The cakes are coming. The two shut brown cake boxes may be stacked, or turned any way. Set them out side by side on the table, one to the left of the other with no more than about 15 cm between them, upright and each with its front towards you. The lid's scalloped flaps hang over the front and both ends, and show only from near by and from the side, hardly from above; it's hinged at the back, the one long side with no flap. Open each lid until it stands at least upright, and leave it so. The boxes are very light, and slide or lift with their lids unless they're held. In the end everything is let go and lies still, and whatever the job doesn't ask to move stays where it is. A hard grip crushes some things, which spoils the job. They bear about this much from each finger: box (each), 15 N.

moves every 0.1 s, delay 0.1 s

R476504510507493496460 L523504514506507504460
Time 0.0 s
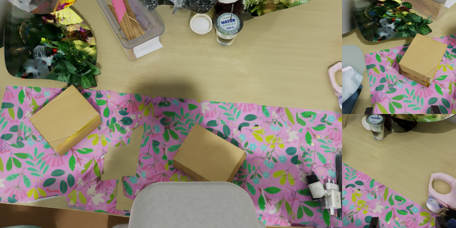C570 R612740333463559572589502545070e607732216 L396740312527558577595498468071e417722192

R453508521514486492460 L546509527513515509460
R438511524516482492460e493507500 L555511535516519510460
R438511524516482493465e500503503 L549511538515518509466
R439513523515481492477 L551511538515518509478
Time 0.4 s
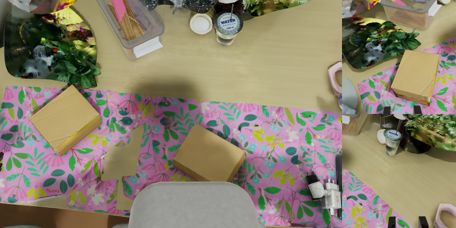C570 R591743342454548575577479561015e605735218 L412743326536547580584521450014e415727196

R439512524515481492491 L556511538515519509491
R437510524516481492500 L564512534514519509500
R437510523516482492500 L568512531515519509500
R438510523515482492500 L568511526514519509505
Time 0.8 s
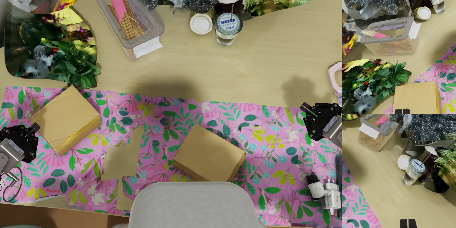C570 R570748350442538572558458569002e609737224 L432747339548538579567542439000e407730205

R438510522515481492500 L564512524513518510505
R439511521514481491500 L549512521512517511500
R440512519513481490500 L535513518510517511500
R441511517511481489500 L514515514507514512500e477491537
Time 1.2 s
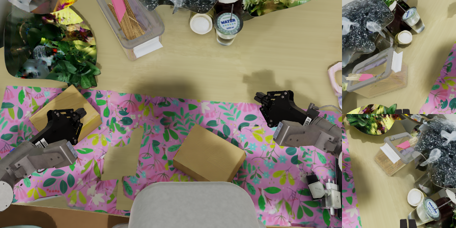C570 R543753359428532561530435570002e616741243 L456753350563533571539565435000e395730221

R442512515509481488500 L501515509505513513500e481488528
R442511513508481487500 L485516502503511514500
R442511511508482486500 L475517498501509515500
R442510511508482486500 L469517496500508516500
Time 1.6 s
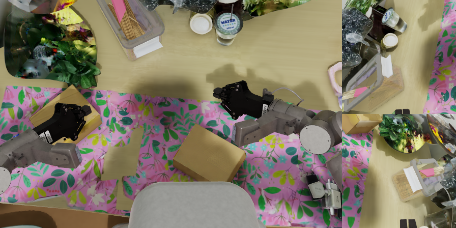C570 R520760363421542545498425566002e615745266 L452759351567542561515573433000e388726230

R441510510507482487500 L468517495500508516500
R441509511507482487500 L467517495500508515500
R441509510507482487500 L467517494500508515500
R441510511506481487500 L467517495500508516500
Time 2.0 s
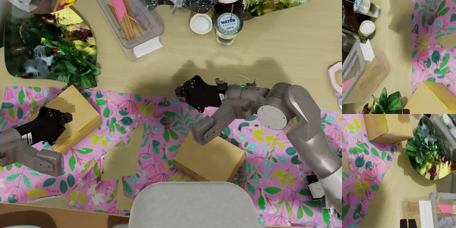C570 R501766366421553531471423556002e604749285 L441765348564555554493574433000e385720232

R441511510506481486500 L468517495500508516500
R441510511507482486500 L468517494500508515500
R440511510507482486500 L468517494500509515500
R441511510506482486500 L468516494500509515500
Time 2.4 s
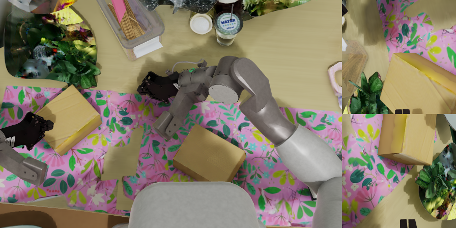C570 R475773369428568515440429536002e581746307 L427773345555570546466569436000e382714234

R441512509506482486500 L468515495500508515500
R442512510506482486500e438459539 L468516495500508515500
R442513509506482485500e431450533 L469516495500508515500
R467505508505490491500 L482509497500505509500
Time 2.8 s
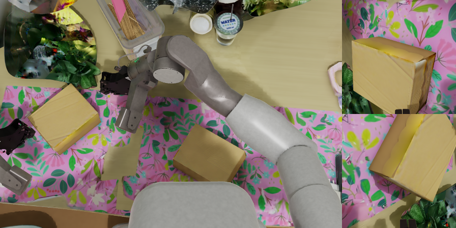C570 R452780372441581503420441512002e560736320 L414779342543581539444558441000e381711236

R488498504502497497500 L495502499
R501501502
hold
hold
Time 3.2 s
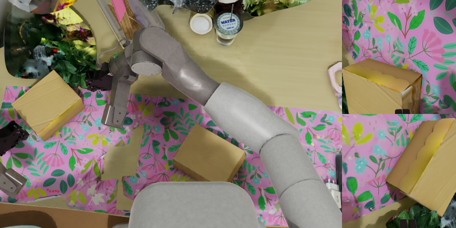C570 R450780373443582503419443509002e552730323 L413780342542582539442557442000e380710238

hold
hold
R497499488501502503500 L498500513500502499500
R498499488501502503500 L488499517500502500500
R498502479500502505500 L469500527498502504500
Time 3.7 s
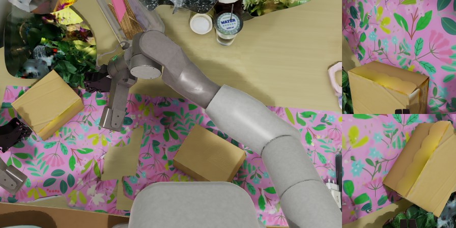C570 R448779369441580505420440509002e555733322 L412780346544581538441558444000e380709243

R491502474501504507500e519516491 L472500538498503502500e513563534
R483502465501504508500e517519488 L480496557501505500500e520571554
R477503464501504508500 L488492568502507499500e524555572
R470501464501504509500 L493490570502507500500e526532580
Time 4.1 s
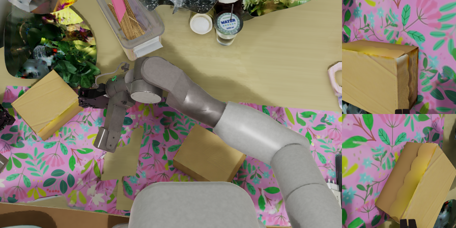C570 R442779359433573511428432514002e558739318 L402782358543584533437554444000e383718257

R463502466501504509500 L500490564502506500500
R455501468500504509500 L504491553501505500500
R472501480500502505500 L502495528
R491502491e496500500 L494499510e499481514
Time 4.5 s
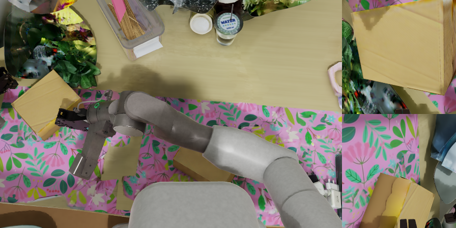C570 R428779347426565515437424516002e555744313 L403779377547583531434556450000e388720278

R501501501e502497503 L493500502
R501500502 L498501500
hold
hold
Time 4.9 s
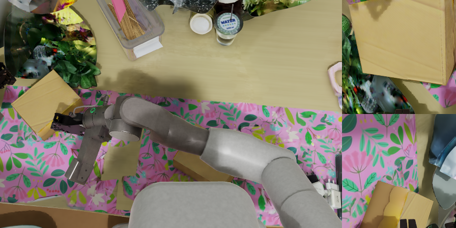C570 R428779347426566515436425516002e554744313 L402779378545584530433554450000e387716281

hold
R498518503 L502518497
R496536505 L504535494
R496541504 L507538491
R495532503 L508529492
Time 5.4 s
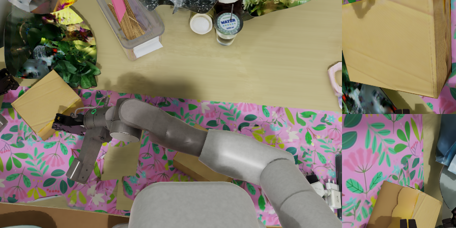C570 R427789350426565516437424516002e552745312 L403789376545584530432554450000e388719280

R493516504 L507515493
R494508505e492492506 L508506493
R495501503e496492507 L505500496e495494494
R499500503 L501501498e496494497
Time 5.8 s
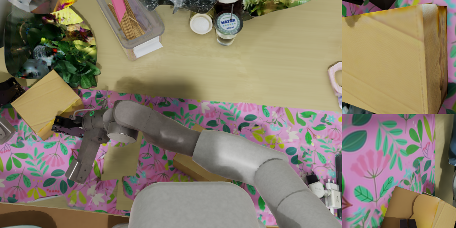C570 R425793351426565515437424517001e550744312 L405793374545584531433554449000e388721278

L501501498
L502501499
L502501499
L502501499
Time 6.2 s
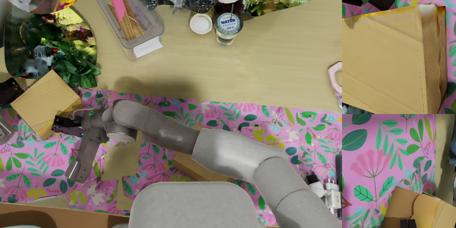C570 R425793351426566515436425516001e550744312 L404793374545584531433554449000e387720277

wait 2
R501499495 L506499493500502500500
R501498489 L510498487500505500500
R504497480500501500505 L515499480500509500500
R507497474500501500505 L519500477499511499500
R512497471500501501505 L527501475499513499500
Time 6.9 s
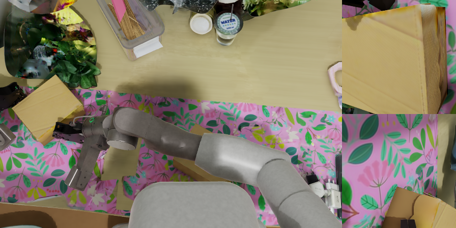C570 R427793344427567515436425517000e554746311 L408792368547584527428554456000e385718274

R517497471500501501505 L533501476500515499500e496494495
R523498476500501501505e530507495 L540501480500516499500e499496501
R527498481500501501505e532505496 L543501483499516500500
R533499490501501500505 L549500491499515500500
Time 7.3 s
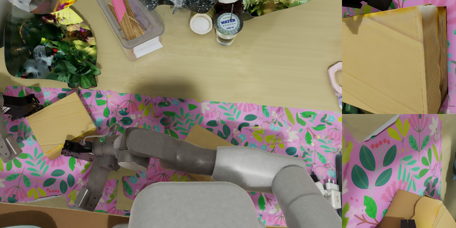C570 R435793333426566516437425519000e564749308 L422792362551584518421554471000e385718274

R537500495501502500505 L553500496499515500500
R539500499501502500505 L554500498500513499500
R538500500500502500505 L552500498500511499500
R532500502500502500505 L544501499500509500500
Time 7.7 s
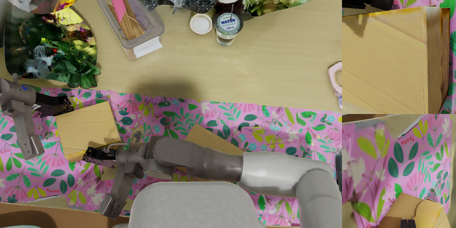C570 R448793331427566517437425519000e576750306 L440792361554584509418554483000e388720280

R527500502501502501505 L538501499500507500500
R520499502501501501505 L528502498499504500500e505495513
R516500503501501500505 L520502498499503500500e503493510
R509499498500501500505 L508502505
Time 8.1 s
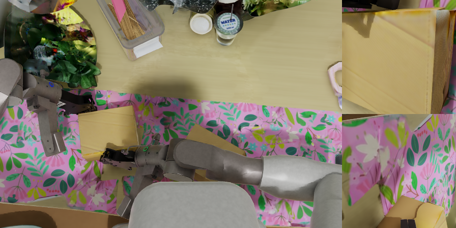C570 R458793330427566518437425520000e586750303 L454793361554584504417554489000e392720286

R505499491500501500505 L503501511
R502499492500500500505e502505492 L499500510
R500501493500499500505e500505493 L498499507
R500501497500500500505 L498499504
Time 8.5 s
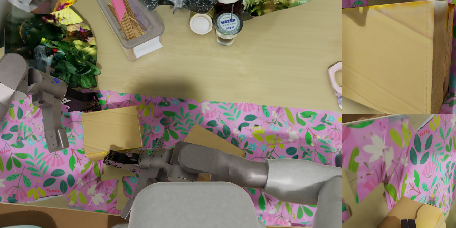C570 R459793329427566519437425520000e588750302 L455793363554584503416554490000e393720289

R500500497500500500505 L499499503
R499499498499500500505 L499498503
R499499498499499500505 L499498503
L499499502
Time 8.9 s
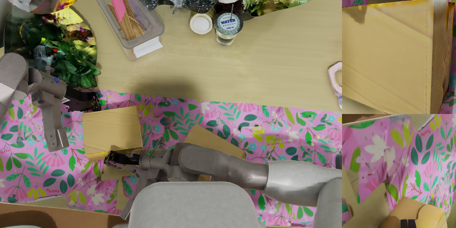C570 R459793329427566519437425520001e588750301 L455793363554584503417554491000e393720289

hold
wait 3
R505482498 L501481500
R510463497 L502463500
R523461500501499499500 L505463497
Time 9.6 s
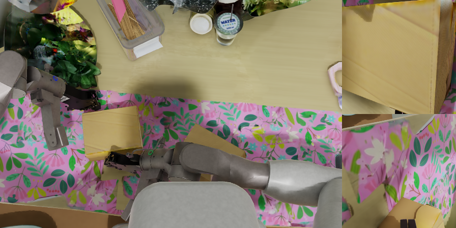C570 R461787327427566518437425520001e591749301 L455786364555584503417555489000e392718288

R536472501501498498500 L508476491
R552488503501497497500 L513490482
R561495504500496496500e550479480 L517497478501501499500
R566500508500497495500e549475476 L521501471
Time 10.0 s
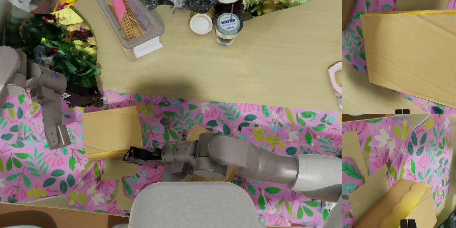C570 R476780327429568515434427517001e602742300 L459779360554584505417555490000e389713286

R565500509500498495500 L524501467
R564501513500497495500 L529500463
R563501516500496495500 L532501459
R561500521500497495500 L537502455499501499500
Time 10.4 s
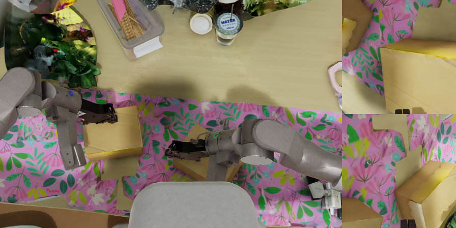C570 R504780331432573509428432513001e620730292 L471779347555583506417555490000e386713280

R558500523500498494500e520476484 L541502453
R552500524500497494500e513484488 L546501452
R547501522499497495500 L549500452
R540501521500498495500 L552500455499502498500
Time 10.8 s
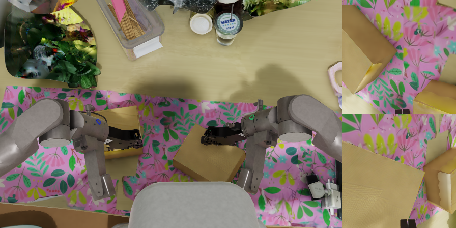C570 R524780339437578504423437509001e627721288 L488779331555583506418556489000e387716279

R535499520500498495500 L554500457e516528511
R529499517500497496500 L555501459e523534515
R527499518500497496500 L558498460
R516499511 L536498474
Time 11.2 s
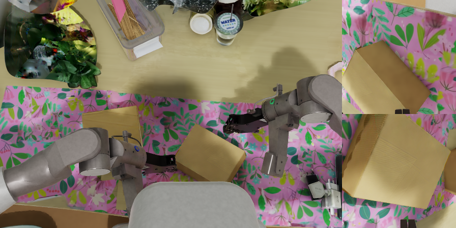C570 R536780346442582500419442505001e629718288 L509780318556583506418556489000e393724284

R505499506 L514499486
L500501498
L500501498
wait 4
R498513497 L502513502
R496526495 L504527504
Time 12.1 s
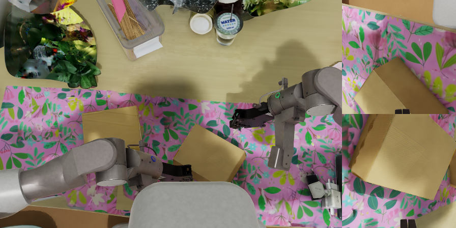C570 R537780348443582502418443504001e628719288 L513781315557582505418557491000e397729287

R495532492 L504532504
R495530491 L504530503
R495521492 L504521504
R495515492 L504514504e506510498
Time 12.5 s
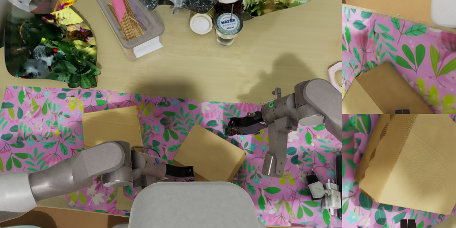C570 R536790346443582501418443505001e627722288 L515791316557582505418557490000e399732286

R496507493 L504506506e505508499
R496503492 L504501507
R498501495 L502499506
R499501497 L501499504
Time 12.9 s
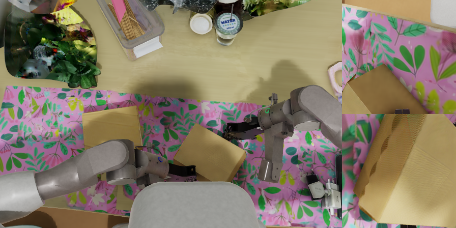C570 R534793344443582502418443505001e627723287 L516794317557582503418557490000e401734287

R499501497 L500498504
R499501497 L500498504
R499501497 L500499503
R499501497 L500499503
R499501497 L500499503
R499501497 L500499502
R501500496 L500498505501499499500
R502499496500501500500 L499497508501498499500
R504498496500502500500 L498497512500496500500
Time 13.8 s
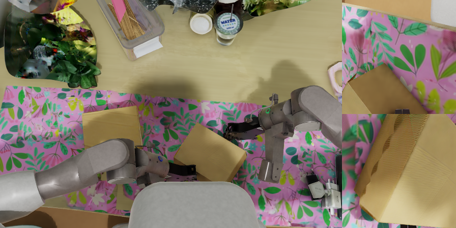C570 R536793344444582502418444506001e627722287 L516794318557582504418557490000e401734287

R504497496500502501500 L497497514500495500505
R504497496499503501500 L497497518501494499505
R505498496499503501500 L496497519501493499505
R504498495500503501500 L498497520500492499505
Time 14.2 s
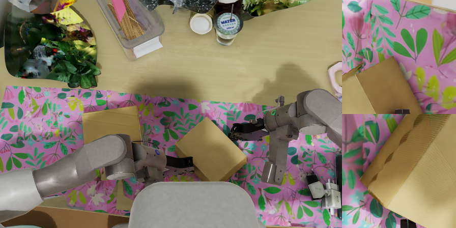C570 R539793343444583505418444510001e629720284 L514793325556582509419557483000e401734287

R503498494500503501500 L499498520500492499505
R502498494500503501500 L500499520500492500505
R501498494500503502500 L501498519500492500505
R500498495500503501500 L502498518500495499505e506507500
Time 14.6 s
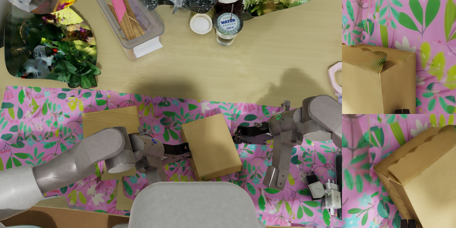C570 R541793342444583507418444513001e631717282 L512794333554583515421556474000e401734287

R499498494500503501500 L502497519500497499505e506506501
R497497494500503501500 L502498518500499499505
R497498495 L503498518500502499505
R496498496500501501500 L505498519500503499505
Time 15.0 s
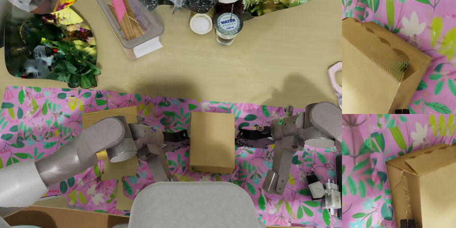C570 R542793340445583510419444517001e632715280 L511793341553583517422556472000e404736289

R496497497500502501500 L506498520500503499505
R496497496 L508498519500504499505
R495498495 L509498519500504499505
R494498497500502501500 L511498519500504498505
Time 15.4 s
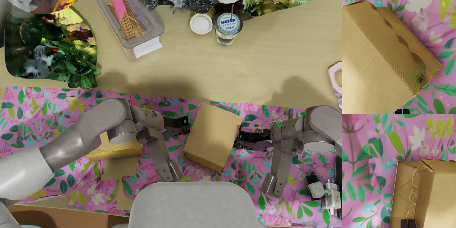C570 R541793338445583510419444518000e633714279 L513793351554583515421556475000e408735295

R494498498 L511498518499504498505
R493498498500502501500 L513498516499505499505
R492498500500503501500 L514498516500506499505e520502513
R491498501500504501500 L515499515500506499505e521502513
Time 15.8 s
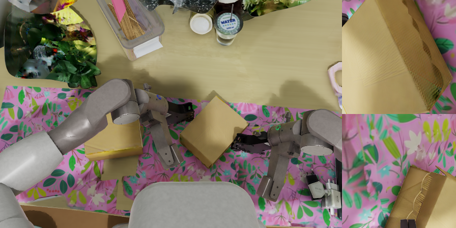C570 R539793337445583512420444521000e633714279 L516793359555582512420557481000e415734300

R490498501501504501500 L515500513499506499505
R490498502501504501500 L515500512499507500505
R489499503501504500500 L516500511499507500505
R491499504500504500500 L514501508500505499505
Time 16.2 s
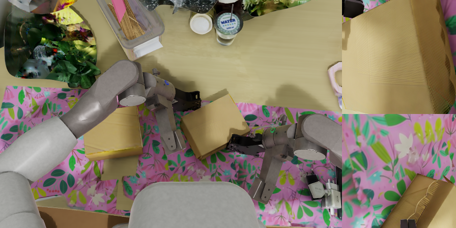C570 R536793338446583515422444526000e632716279 L521793366556582507419557487000e422733306

R491499504 L512502505500505499505
R495500505 L508504502499504500505
R496500506 L506503501
R500500499 L503502505
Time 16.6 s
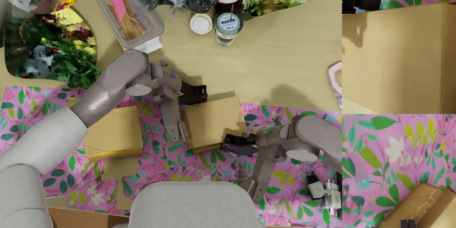C570 R533793337445582515423443527000e631718280 L524793368557582505419557490000e427732309

R502500492 L501502510
R502500492 L500502508
R502501497 L499501502
L500501498
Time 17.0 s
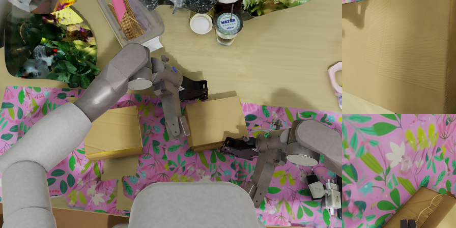C570 R533793335445582516423443527001e632717279 L524793371557582504419558490001e430731310

R502500501 L500501498
R502500501 L500501498
L500501498
L500501498
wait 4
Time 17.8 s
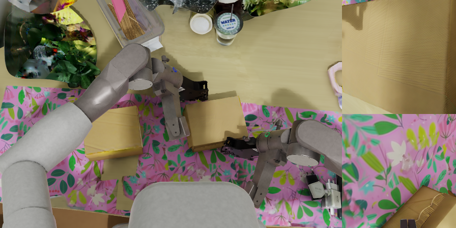C570 R533793336445582516423443527001e633714278 L524793371557582504419557490001e428731310

R502482500501501502500 L498482500501499499500
R505463499502501503500 L495464501501498498500
R512465502504502506500 L490463500504493493500
R518475505505502510500 L484473497506488489500
R526491505505502513500 L478489485506485485500
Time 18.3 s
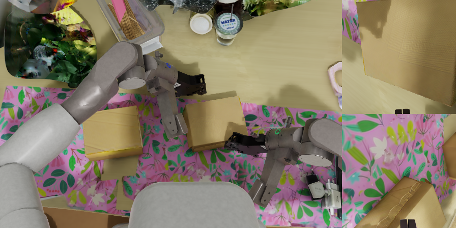C570 R535781336438576520429435527001e635706275 L522782371562578511423563487001e421731306

R531499510506503515500 L476495480507482482500
R532506512505504515500 L476501473506481482500e457526433
R529506515505504515500 L478501469506482482500e465521431
R523505520505504516500 L483501464506482481500
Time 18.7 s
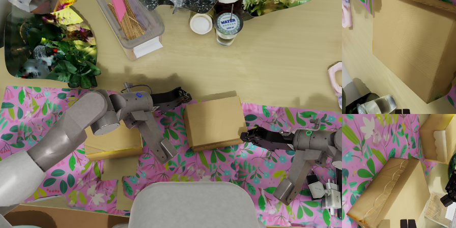C570 R545778342421554530450416521001e637697271 L512779363573555540450584478001e403739282

R520504524505504517500 L484502462506481482500
R514503527506504517500 L490503458506482482500
R511503529506504517500 L493502457506482482500
R505503517503502510500 L497505470501490489500
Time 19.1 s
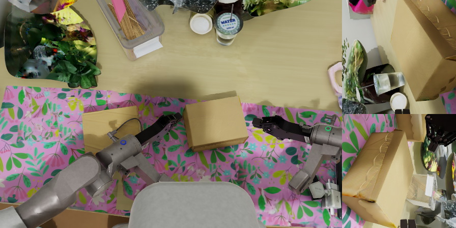C570 R551777351413533537471406515001e636703273 L507777352571532563476595479001e396742262

R502504507 L500507485498497497500
hold
hold
hold
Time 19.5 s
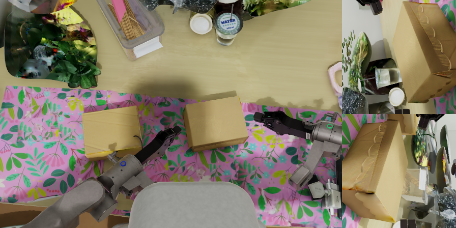C570 R552778354412527539476404514001e635709274 L507779346569528567483596478001e397744255

hold
R497513501 L506512502
R494526501 L512525504
R491525500 L513527503
R491519500 L512520502
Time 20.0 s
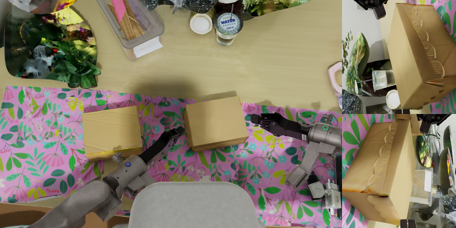C570 R550785354412528538476404514001e634714275 L510785347569528567483596478001e400747256

R492509500 L510509502
R493504499 L508504502
R496501499 L505501501
R497500498 L502501500
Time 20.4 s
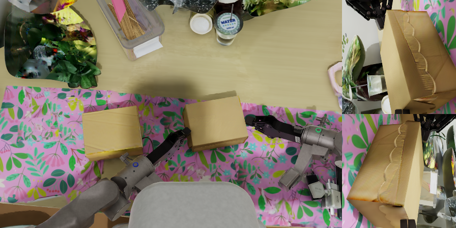C570 R548788355412528539476404514001e633717276 L513787348568527568483596478001e403750257

R497500498 L502501499
R497500497 L502501499
R497500497 L502501499
R497500497 L502501499
R497500498 L502501499
R497500498 L502501499
R496496497494499504500 L502497499495501495500
R496491496488499507500 L503493499490502490500
R495485498482499510500 L502486500486503486500
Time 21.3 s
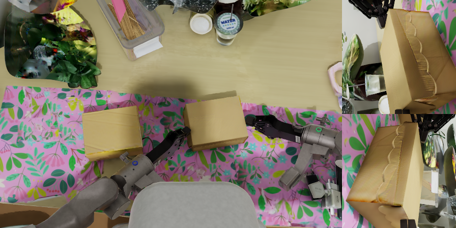C570 R548787354412528538478404520001e633717276 L513787348570528566487596473001e403749257

R495480499478500512500 L502480501483503483500
R496477501475501512500 L502476503480502481500
R496477502474502511500 L503473504479502481500
R496478503474503511500 L502474506478501482500
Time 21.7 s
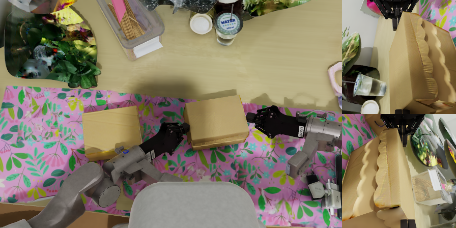C570 R547779355408526530496418557000e633715277 L513780349579526556513582444001e402748257

R496479503473503511500 L501476508477500483500
R496481504473504510500 L501478510477499484500e508507501
R496482506474505509500 L501480511477499485500e510509501
R495484507474506508500 L501483512476497486500
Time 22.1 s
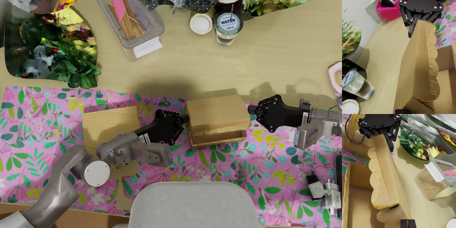C570 R547772358407525528511448585000e633712279 L512772353584525548530552420001e403750258

R495486508474506508500 L500486514475496487500
R495487509474507508500e500501499 L501486514476495487500
R496489511473508508500e500502498 L501487515476494488500
R495490512473509507500 L501489515475493489500
